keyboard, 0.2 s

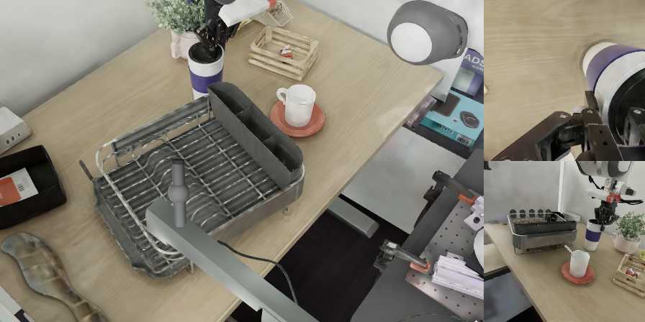R -42 846 1027, -5 100 -5, -75 -7 -66, 20. Camera 988, 2 78 63, 100 -2 0

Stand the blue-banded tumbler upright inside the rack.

-
